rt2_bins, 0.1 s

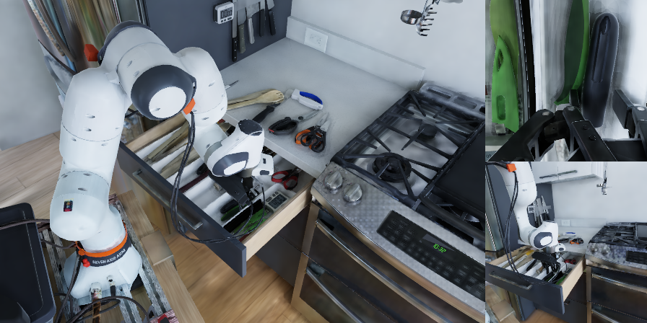R 432 56 -124, -4 12 -99, -28 95 13, 40. Camera 33 -660 873, 35 61 -71, 87 -50 0

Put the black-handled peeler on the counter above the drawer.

0 128 128 127 125 127 128 141
